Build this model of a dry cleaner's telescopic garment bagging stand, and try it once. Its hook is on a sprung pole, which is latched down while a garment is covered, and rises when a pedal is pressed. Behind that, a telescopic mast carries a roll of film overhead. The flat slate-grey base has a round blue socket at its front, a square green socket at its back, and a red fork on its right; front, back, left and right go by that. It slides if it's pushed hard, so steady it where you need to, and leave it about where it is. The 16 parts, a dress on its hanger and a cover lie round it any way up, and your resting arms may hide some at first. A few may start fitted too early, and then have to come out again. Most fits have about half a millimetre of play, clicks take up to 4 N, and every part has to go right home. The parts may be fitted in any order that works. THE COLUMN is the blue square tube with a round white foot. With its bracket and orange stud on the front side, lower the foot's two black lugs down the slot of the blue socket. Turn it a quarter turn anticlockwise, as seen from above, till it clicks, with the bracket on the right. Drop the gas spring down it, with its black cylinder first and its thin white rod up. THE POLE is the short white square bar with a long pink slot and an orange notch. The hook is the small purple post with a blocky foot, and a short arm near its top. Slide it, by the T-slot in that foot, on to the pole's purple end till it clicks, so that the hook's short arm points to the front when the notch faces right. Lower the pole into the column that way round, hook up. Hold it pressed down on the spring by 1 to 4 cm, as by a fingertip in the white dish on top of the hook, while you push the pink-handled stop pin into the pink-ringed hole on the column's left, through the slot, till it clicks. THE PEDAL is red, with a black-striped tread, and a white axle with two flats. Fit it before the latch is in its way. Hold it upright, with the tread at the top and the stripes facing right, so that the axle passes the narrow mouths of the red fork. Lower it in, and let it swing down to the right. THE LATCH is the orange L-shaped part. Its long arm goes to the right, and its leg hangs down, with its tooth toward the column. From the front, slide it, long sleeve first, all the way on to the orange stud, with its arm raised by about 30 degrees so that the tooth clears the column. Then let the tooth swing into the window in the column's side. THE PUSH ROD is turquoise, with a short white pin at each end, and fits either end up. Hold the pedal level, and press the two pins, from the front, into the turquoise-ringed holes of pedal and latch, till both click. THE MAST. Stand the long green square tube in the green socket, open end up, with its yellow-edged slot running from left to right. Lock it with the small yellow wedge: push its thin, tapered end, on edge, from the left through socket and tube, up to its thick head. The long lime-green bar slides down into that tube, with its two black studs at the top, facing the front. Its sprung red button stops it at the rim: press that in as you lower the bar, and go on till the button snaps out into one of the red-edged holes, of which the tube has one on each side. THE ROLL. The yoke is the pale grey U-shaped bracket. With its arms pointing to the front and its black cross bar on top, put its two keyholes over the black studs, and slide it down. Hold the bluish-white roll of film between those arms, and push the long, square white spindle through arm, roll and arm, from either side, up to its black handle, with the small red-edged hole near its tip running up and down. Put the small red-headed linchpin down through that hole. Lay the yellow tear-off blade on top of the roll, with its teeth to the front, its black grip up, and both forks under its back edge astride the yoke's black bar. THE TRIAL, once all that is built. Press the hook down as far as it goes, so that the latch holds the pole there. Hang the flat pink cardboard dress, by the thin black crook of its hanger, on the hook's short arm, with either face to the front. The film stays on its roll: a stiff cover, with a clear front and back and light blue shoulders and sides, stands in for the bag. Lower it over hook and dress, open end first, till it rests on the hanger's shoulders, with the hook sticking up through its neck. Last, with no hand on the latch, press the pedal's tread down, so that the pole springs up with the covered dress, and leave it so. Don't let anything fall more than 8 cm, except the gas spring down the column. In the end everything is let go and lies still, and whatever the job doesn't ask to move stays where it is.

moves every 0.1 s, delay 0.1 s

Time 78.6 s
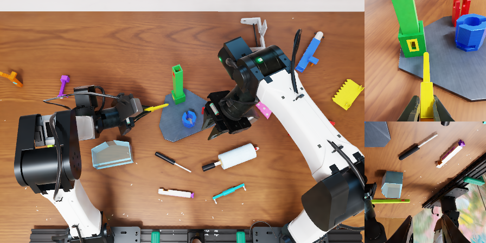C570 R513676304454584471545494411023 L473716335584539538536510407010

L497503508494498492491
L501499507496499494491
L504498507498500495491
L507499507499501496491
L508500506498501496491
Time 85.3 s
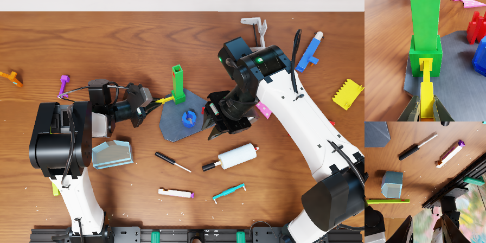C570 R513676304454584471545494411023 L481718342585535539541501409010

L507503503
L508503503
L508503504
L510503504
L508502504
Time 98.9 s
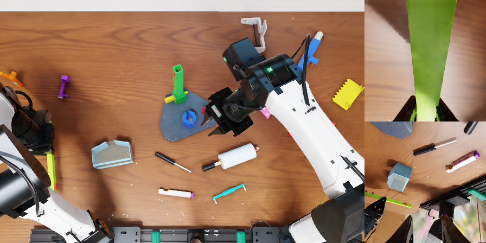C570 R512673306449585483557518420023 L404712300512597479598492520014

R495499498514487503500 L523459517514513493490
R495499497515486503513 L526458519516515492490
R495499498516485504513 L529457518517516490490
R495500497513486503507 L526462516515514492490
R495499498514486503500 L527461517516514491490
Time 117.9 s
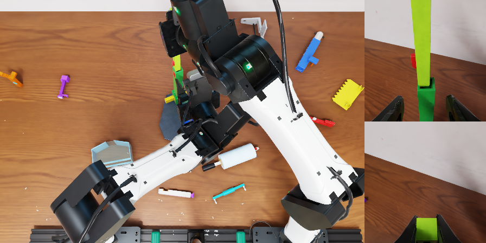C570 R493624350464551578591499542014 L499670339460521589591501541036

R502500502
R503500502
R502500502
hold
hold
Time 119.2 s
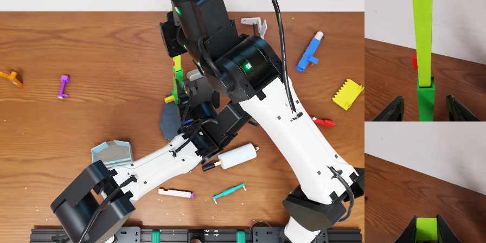C570 R493625351464551578591499542014 L499670339460521589591501541036

R501502500
R501502500
hold
hold
hold
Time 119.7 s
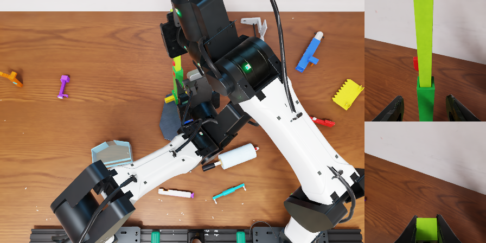C570 R493626351464551578591499542014 L499670339460521589591501541036

R500501500500500500509
hold
R499502500
R499503500
R500505500
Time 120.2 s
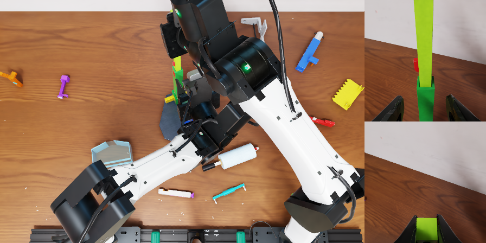C570 R493626351464551578591499542014 L499670339460521589591501541036

R500507500
R500508500
R500509500
R500508500
R500507500
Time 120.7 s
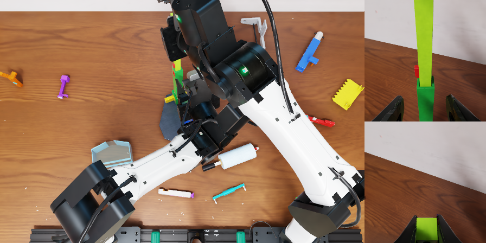C570 R493629351464551578591499542014 L499670339460521589591501541036

R500505500
R500503500
hold
hold
hold
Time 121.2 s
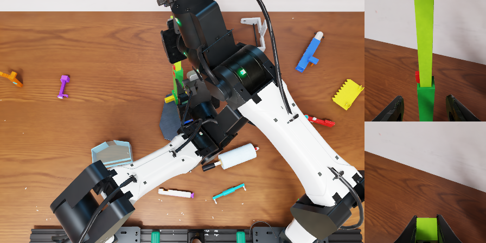C570 R493631351464551578591499542014 L499670339460521589591501541036

hold
L497500505
L494500510500499500500
L491500516
L488502520
L489504520498499502500
L493506514497499503500
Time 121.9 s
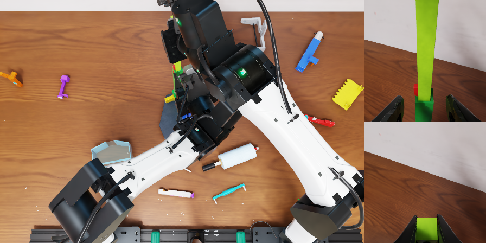C570 R493631351464551578591499542014 L497668343460520590591497541036

L495509513497500503500
L496509514498500502500
L496510515498500502500
L496513513497500503500
L498517511496500504500
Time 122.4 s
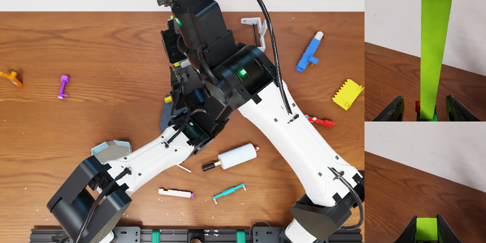C570 R493631351464551578591499542014 L495667347460519590591496541036

L498520510496500504500
L499520509497500503500
L498519507497499503500
L498519506496499504500
L498518505496499504500
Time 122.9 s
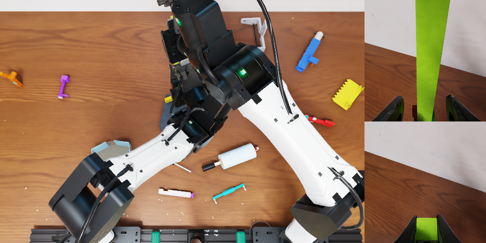C570 R493631351464551578591499542014 L495668348461519590591496541036

L497517505496499504500
L497516505496499503500
L497516505496499503500
L498513504497499503500
L500507502
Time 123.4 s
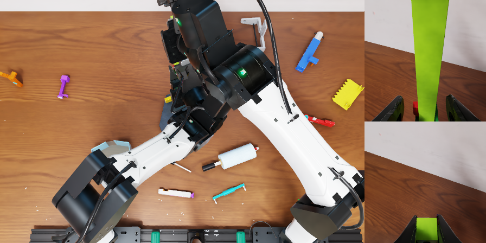C570 R493631351464551578591499542014 L495672349459521589591500542036

L500502501
hold
L500499501500500500475
L500499501500500500475
L500499501500500500489
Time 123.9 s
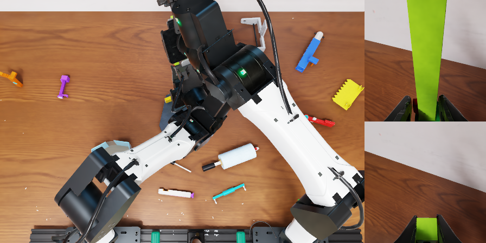C570 R493631351464551578591499542014 L494672350459521589591501542019

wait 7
R500500500 L501500500
R499502500 L501501500
R499503500 L500503500
R499505500 L501505500
R499506500 L501506500
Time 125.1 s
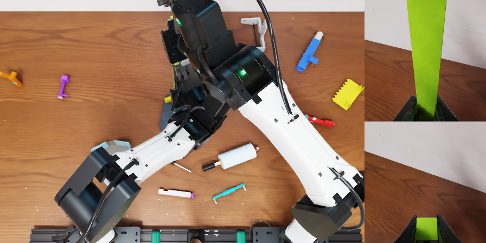C570 R493631351464551578591499542014 L494672350459521589591501542014

R499508500 L501508500
R499508500 L501509499
R499509499 L500509499
R499509499 L500509499
R499509499 L500509499
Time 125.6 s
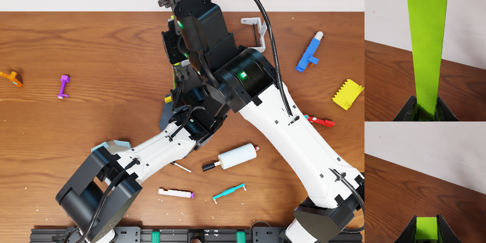C570 R493631351464549579591500542014 L494672350459521589591501542014

R498509499 L500509499
R498509500 L500509499
R498509499 L500509499
R498509500 L500509499
R498509500 L500509499
R498508500 L500509499
R498508500 L500509499
R498508500 L500509499
R499508500 L500509499
R499507500 L500509499
R499503500499499500500 L500505500
R499499500501500501500 L500501500500500500500
R499500500 L500503500
R499503500 L500505500
R499505500 L500506500
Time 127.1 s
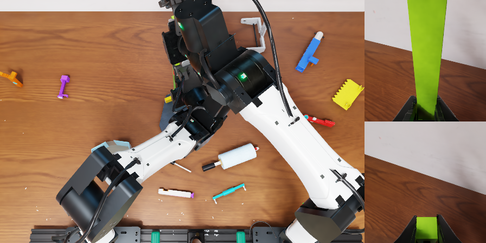C570 R493631351464548580591500542014 L495673350459521589591501542014

R499506500 L500508500
R499507500 L500509500
R499507501 L500509500
R499507501 L499509500
R498507500 L499509500
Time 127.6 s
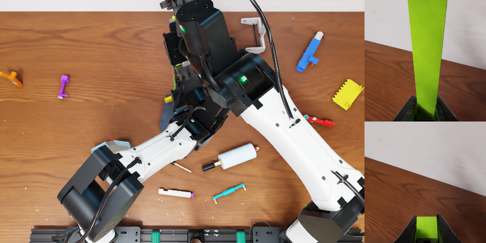C570 R493631351464547581591500541014 L495673350458520589590501543014

R498507500 L500509499
R498507500 L499509499
R498507501 L499509499
R498507501 L500509499
R498507500 L499509500
R498507500 L499509500
R498507501 L499509499499500500520
R499507501 L499509499499500500520
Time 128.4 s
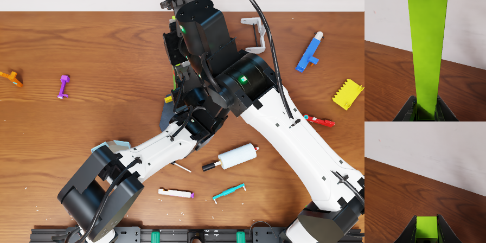C570 R494632351464547581591500541014 L495673350458520588590501543019

R498502501 L500507499500501499511
R498496502 L500504498
R499494502 L499503497
R499494502 L499501498
R499494501
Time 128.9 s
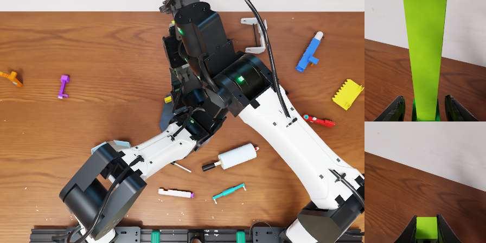C570 R493635351464550579591500542014 L494676350459521589591501542034

R499493501
R500493501
R500493501 L500498499
R500492500 L501497499
R500493500 L501497500
R500493500 L501497500
R500493500 L501497500
R500493500 L501497500
R500494499 L501497500
R501495499 L501497500
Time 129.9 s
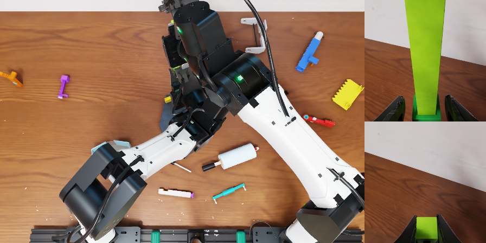C570 R493635352464549579591500542014 L494676350459521589591502542034

R501496500 L500497500
R501496500 L500497500
R501496499 L500497500
R500497499 L500497500
R501498499 L500497500
R501497500 L500498500
R501498500 L500498500
R500498499 L500498500
R500498499
R501498499
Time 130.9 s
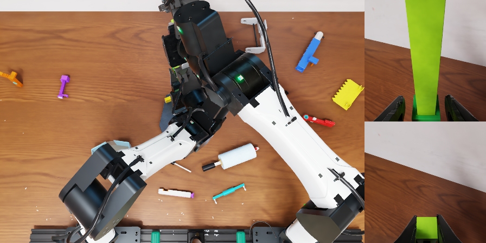C570 R493634352464549579591500542014 L494676350459521589591501542034

R501498500
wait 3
R500500499
R499502500
R500505500
R500508499
R501513499
R502516498
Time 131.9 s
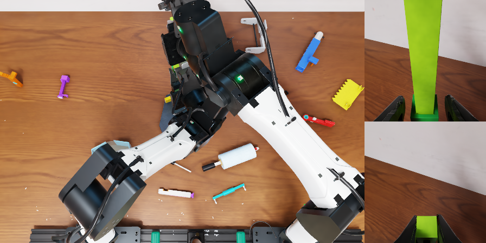C570 R492633352463547580591500542014 L494676350459521589591501542034

R503518498497500498500
R503521498497500497500
R502523498496499497500
R501526498496499497500
R500527498496499497500
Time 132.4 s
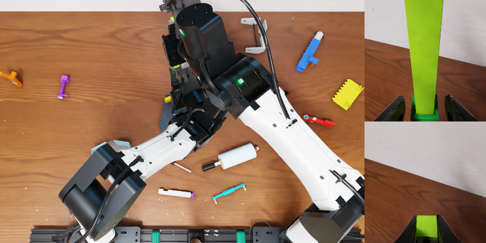C570 R493633352462544581591501542014 L494676350459521589591501542034

R500527497495499497500
R500528498494499496500
R499528498494499496500
R499527498494499496500
R499528498494499496500
R499527498494499496500
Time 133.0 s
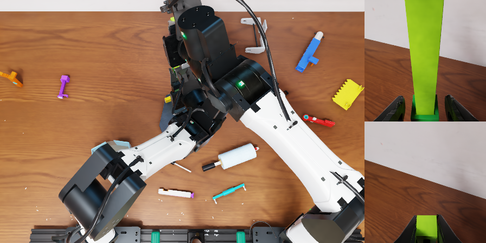C570 R493634352462543582591501542014 L494676350459521589591501542034

R499523498495500497500
R499517499496500497500
R500512500497500498500
R500508500
R499507500
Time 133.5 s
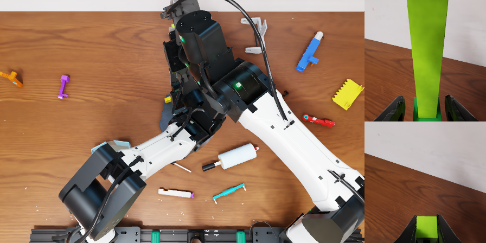C570 R493638351463547580591500542014 L494676350459521589591501542034

R499506501
R499505501
R499504501
R499502501
R499502502
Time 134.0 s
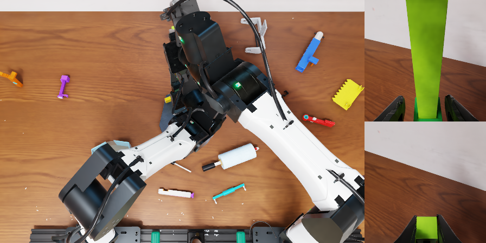C570 R493639351463548580591499542014 L494676350459521589591501542034

R499502502
R499502501
R499502501
R500502501
R500502501
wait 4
R500500500500500500514
R500499500500500500512
R501496499501500500506
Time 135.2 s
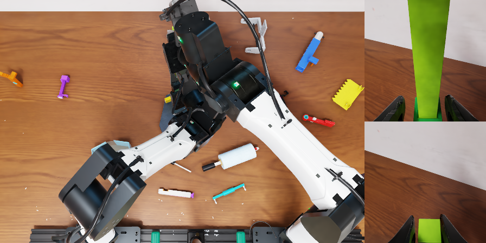C570 R493641352464549579591499542023 L494676350459521589591501542034

R503489498
R503486497503500502500
R503485497503500502500
R502483497503500502500
R503483497503500502500
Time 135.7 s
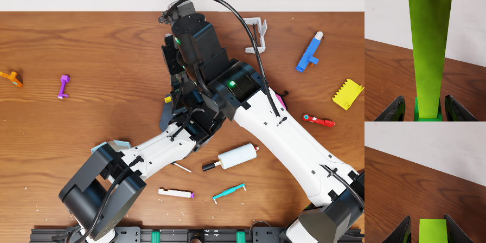C570 R492644352464551578591499542027 L494675350459521589591501542034

R502483497503500502500
R503484498503500502500
R503484498503500502500
R502486498503500502500
R500490499
R500494500
R500497501
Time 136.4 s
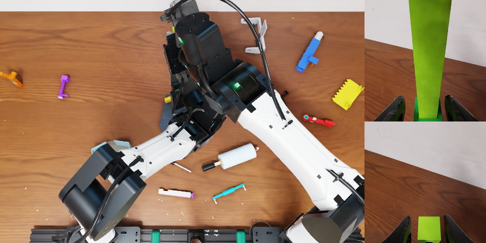C570 R493640351463549579591500542027 L494675350459521589591501542034

R499498501
hold
hold
hold
hold
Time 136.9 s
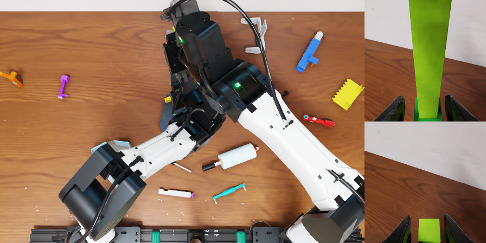C570 R493639351463548580591500542027 L494675350459521589591501542034

hold
R502500497 L504499495
R503499494 L507499489500501500500
R508493484 L511496480
R514488475 L514492471
R523488470497503498500 L511491475
R528491470495506498500 L508490482503499496500
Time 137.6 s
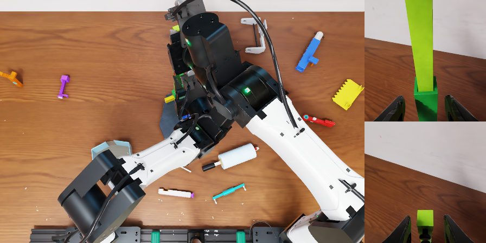C570 R496634347463546581591500542027 L498676343460522589591505540034

R525497479495507498500 L503492489503498497500
R529500488495510500500 L502494493502498497500
R536503493495513500500 L501495496502499498500
R543502496494515500500 L501496498502499497500
R535502499496513500500 L501497499
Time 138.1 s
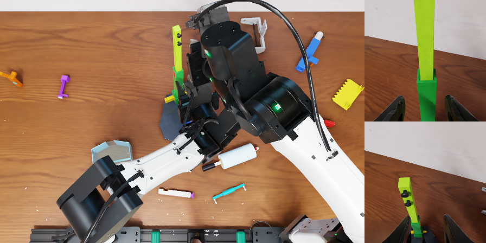C570 R509630338472552581595499533027 L499674340458521588591503542034

R537506503496514501526 L502497499
R540510504496514501526 L502497499
R549515504495516500513 L501498498
R538517502495513500500
R535525503493512499500
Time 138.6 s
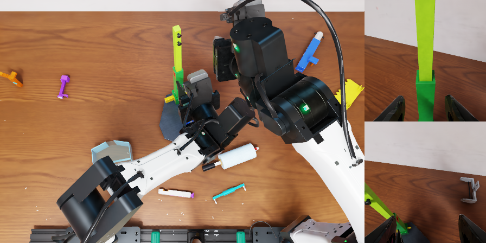C570 R522629340484552584598501518052 L499673340459521589591501542034

R537532505492512499500
R544537507491513498500
R533531504493510499500
R530531504494509500500
R531533506494510500500
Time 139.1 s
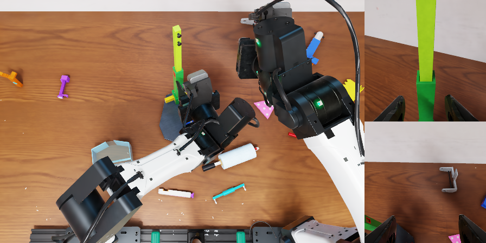C570 R536635342496557582600501504052 L499673340459521589591501542034

R538538507493511500500
R528533505494508500500
R526535505494508501500
R527537506494508501500
R533542507493509501500
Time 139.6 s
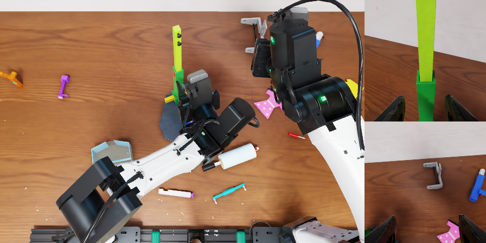C570 R548643346506559581600500492052 L499673340459521589591501542034

R525537504493507501500
R523539505494506501500
R524543508494507502500
R529551508492508501500
R522545505491506501500
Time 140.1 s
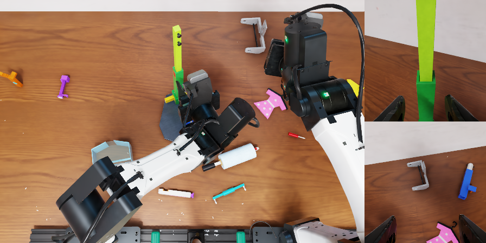C570 R559651350514559580598502482052 L499673340459521589591501542034

R520549506491506501500
R522552509492507502500
R527558510491508502500
R521553505490506501500
R520552504490506501500
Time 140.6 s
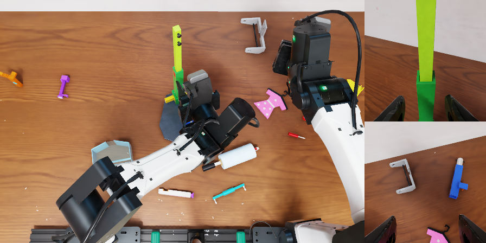C570 R568662355520561577596501473052 L499673340459521589591501542034

R520552506492507502500
R525559507492508502500
R520554502491506502500
R520554501490506502500
R521553504492507502500
